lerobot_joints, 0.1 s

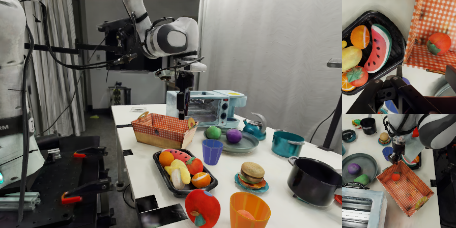R joints 32 14 -19 -133 3 147 48, 511 106 160, 1 -5 -100, 60 80 -3, 64. Camera 216 -486 349, 36 89 -27, 93 -36 5
{"j1.pos": 32.0, "j2.pos": 14.0, "j3.pos": -19.1, "j4.pos": -133.0, "j5.pos": 2.7, "j6.pos": 146.8, "j7.pos": 48.0, "grip.pos": 73}

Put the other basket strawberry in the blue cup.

{"j1.pos": 34.2, "j2.pos": 16.8, "j3.pos": -18.2, "j4.pos": -129.6, "j5.pos": 1.2, "j6.pos": 145.6, "j7.pos": 51.4, "grip.pos": 72}
